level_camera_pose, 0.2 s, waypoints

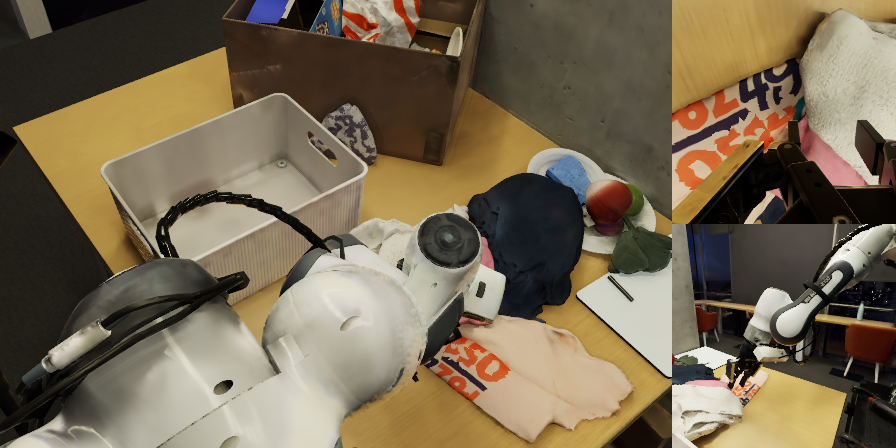R 137 868 642, 4 92 40, -43 -34 84, 45. Camera 959, 0 72 69, 100 0 0
R534717410504592540457466584045

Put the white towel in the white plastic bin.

R537726415506590543456464583041
